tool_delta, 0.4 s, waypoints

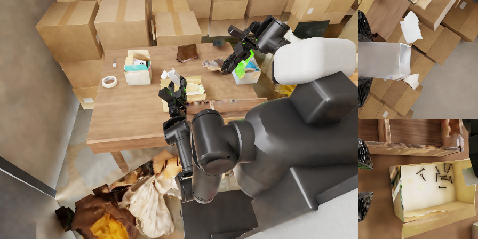R 241 649 839, -50 87 -1, -2 0 100, 30. L -13 685 817, -3 -6 100, 83 -56 -1, 45. Camera 1687, 0 79 62, 100 0 0

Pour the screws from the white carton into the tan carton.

R500500500500500500501 L460543541504513446493
